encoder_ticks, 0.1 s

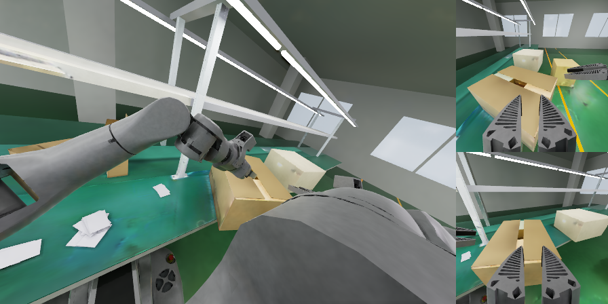R joints -140 16 111 -156 70 -56 31, -102 -590 347, 81 -40 -42, -45 -89 0, 49. L joints 29 -8 61 -109 -79 66 31, 42 -431 347, 13 -87 -48, -99 -15 0, 48. Base. Head -40 30. Camera -231 -10 606, 66 -64 -39, -55 -77 32
454,2226,3308,268,2839,1408,2406,49,2381,1954,2739,806,1148,2795,2403,48,0,0,2048,1596,2394

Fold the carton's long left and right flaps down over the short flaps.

455,2225,3308,268,2838,1407,2406,50,2381,1954,2739,806,1148,2795,2403,50,0,0,2048,1596,2394
